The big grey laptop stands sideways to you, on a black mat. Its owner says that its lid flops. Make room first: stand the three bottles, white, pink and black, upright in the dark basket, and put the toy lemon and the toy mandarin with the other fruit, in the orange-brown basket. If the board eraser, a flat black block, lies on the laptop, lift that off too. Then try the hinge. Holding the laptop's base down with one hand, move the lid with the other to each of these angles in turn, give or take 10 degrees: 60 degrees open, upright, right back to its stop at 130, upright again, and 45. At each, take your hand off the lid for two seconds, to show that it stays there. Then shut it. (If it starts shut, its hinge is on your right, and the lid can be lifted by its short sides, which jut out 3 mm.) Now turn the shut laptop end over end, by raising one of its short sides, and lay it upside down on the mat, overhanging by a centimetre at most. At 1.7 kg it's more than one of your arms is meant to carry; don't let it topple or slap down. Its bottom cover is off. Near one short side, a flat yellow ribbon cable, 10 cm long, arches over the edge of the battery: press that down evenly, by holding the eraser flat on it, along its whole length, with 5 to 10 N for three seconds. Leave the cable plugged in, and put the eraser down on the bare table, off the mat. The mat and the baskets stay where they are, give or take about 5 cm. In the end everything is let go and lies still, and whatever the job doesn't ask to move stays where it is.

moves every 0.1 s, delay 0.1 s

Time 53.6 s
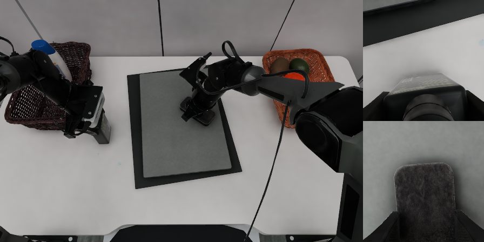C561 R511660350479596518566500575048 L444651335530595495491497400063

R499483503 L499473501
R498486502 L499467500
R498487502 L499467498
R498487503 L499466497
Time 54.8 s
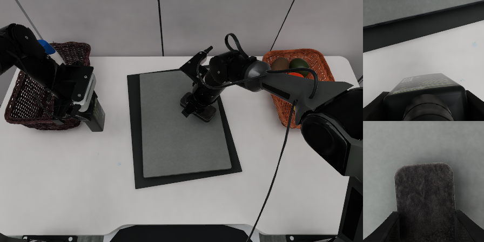C561 R511655351479596519566500575048 L443635337530595498493500400063

L497481498501500501490
L498484498
L498487498
L499490497
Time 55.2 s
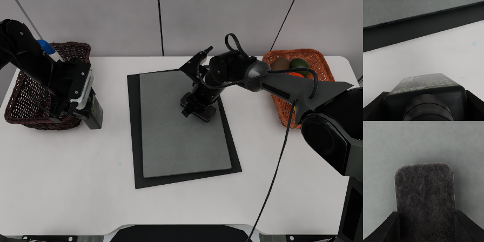C561 R511655351479596519566500575048 L443632337530595499493502400063

L499490497
L499490497
L499490497
L499492498
L500495499
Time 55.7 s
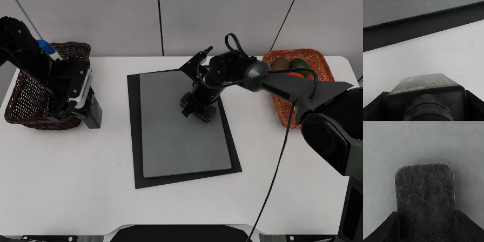C561 R511655351479596519566500575048 L443630336530596499493501400063

L500498499
hold
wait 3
R513500493500506500490 L497486502503495499490
R525500486500511500490 L494472504505490499490
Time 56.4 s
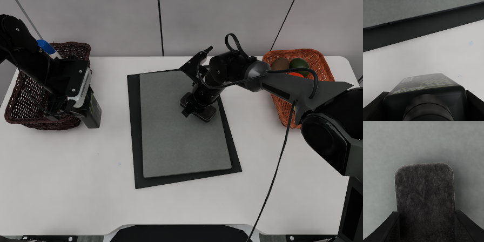C561 R511655350479596519567500574048 L442629336529596500493502400063

R534500480500515500490 L488469507505483499490
R537502480500516500490 L484473510504479499490
R538502480500517500490 L482482511501477498490
R538502480501517500490 L481488511500476498490
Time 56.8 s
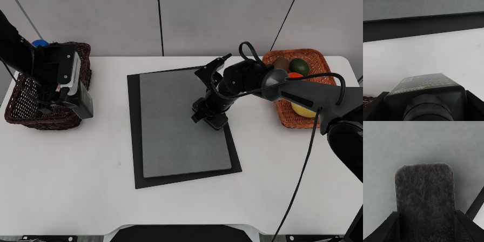C561 R521654344482596522578500563048 L439620339529595510511507401063

R538503480501517500490 L481492511499476498490
R538504480501517500490 L481494511499476498490
R538505480501516500490 L480495513499476498490
R538506479501516500490 L480496514499476498490
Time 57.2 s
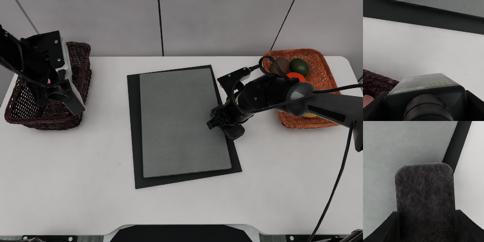C561 R533654337487596525589500546048 L432617341528595515537504407063

R538508479500516500490 L479498514499476499490
R537510479500516500490 L479500515499475499490
R536515480500516500490 L479502516499475499490
R534518480500515500490 L479502517500475499490
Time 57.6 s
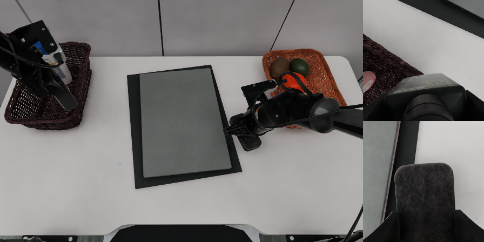C561 R545656330492596527596500529048 L426616344524595519560500420063

R526526485500511500490 L478502517500475499490
R517531490501507500490 L478501517500475499490
R508529495501503500490 L478502518501475499490
R504529496 L478502518502475500490
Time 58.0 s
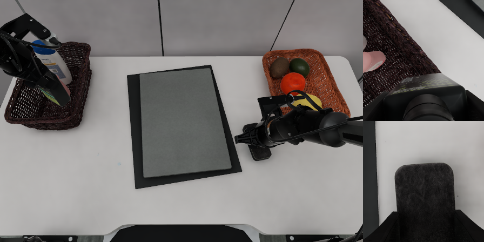C561 R553662326496595530599500516048 L420616347519596522580498440063

R502520496499499500527 L478503518502475500490
R501513496498499500527 L477504518502475500490
R501509495498499499522 L477508518503474500490
R501509495 L476510518503474500490
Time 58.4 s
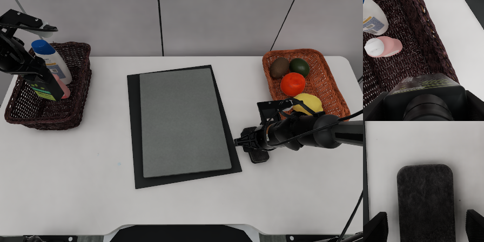C561 R554666327495595531599500515072 L413617350513596526593497464063

R501498495 L476517518503475500490
R501487494 L477525517502476500490
R501479495 L481532514502481500490
R500476498 L486533511501486500490
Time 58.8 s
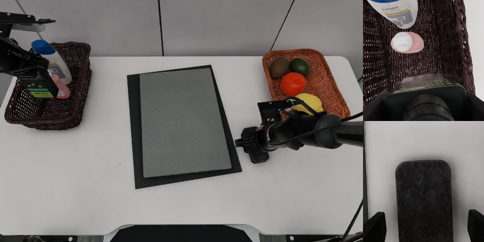C561 R554664325496596529599499515074 L407622354505596529600498490063

R500478499 L489530510501491501490
R500486498 L492519508502494501490
R500493498 L494516507502497501490
R500498499 L496515506503499501490
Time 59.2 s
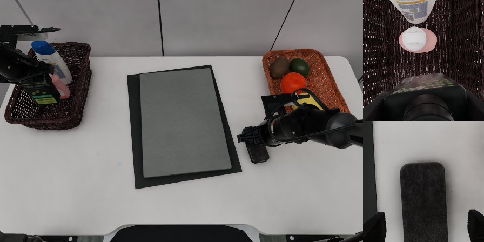C561 R554658325496596529599499515074 L404631355502596528600497501063

L496515506
L497515506
L497513506
L497512506
